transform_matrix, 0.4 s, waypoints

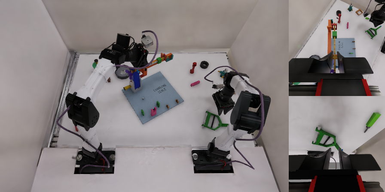R 230 -392 65, -13 -2 -99, 16 -99 0, 26. L 423 35 277, 42 -75 -52, -87 -50 2, 17. Camera -169 41 950, 50 1 -87, -1 -100 -1
right matrix: 0.980 0.158 -0.125 0.230 0.156 -0.988 -0.020 -0.392 -0.127 0.000 -0.992 0.065; gripper: 0.026
left matrix: 0.273 -0.867 0.418 0.423 -0.440 -0.499 -0.747 0.035 0.855 0.020 -0.518 0.277; gripper: 0.017

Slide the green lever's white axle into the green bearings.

right matrix: 0.976 0.157 -0.150 0.224 0.156 -0.988 -0.019 -0.392 -0.151 -0.005 -0.988 0.065; gripper: 0.025
left gripper: 0.018
